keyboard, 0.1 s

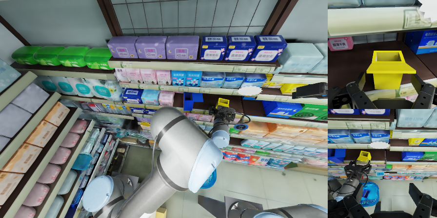R 415 329 233, 9 87 49, 99 0 -17, 88. L 313 691 446, 35 39 85, 92 0 -38, 88. Camera 765, -8 83 55, 100 10 0

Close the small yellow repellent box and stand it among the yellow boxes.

L> d1 f1 w2
